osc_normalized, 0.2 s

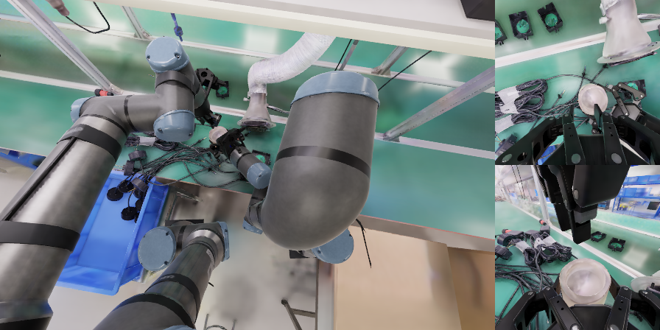R 417 107 125, 72 52 -46, 59 -81 0, 82. L 423 133 215, 12 -6 -99, -41 -91 0, 40. Camera 72 2 769, 31 -2 -95, -3 -100 2

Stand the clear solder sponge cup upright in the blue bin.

[0.000, 0.000, 0.000, 0.000, 0.000, 0.000, 0.05, 0.020, 0.015, -0.180, 0.000, 0.000, 0.000, 0.08]
